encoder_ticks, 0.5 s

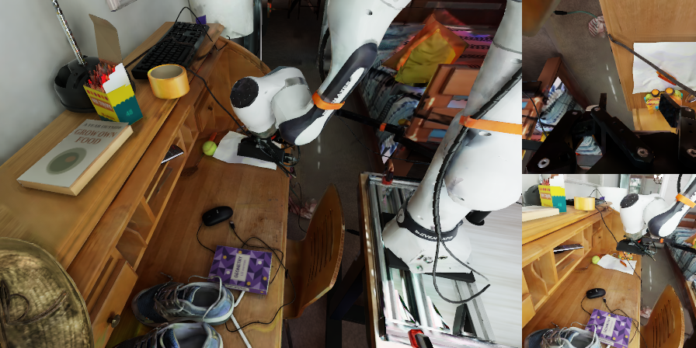R joints -17 8 1 -140 -53 135 123, 419 -234 371, -15 -55 -82, 99 -14 -8, 66. Camera 327 443 925, 15 -68 -72, -98 -21 0
1852,2135,2055,454,1441,3586,3449,66

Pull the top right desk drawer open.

1744,2151,1987,404,1576,3768,3417,66
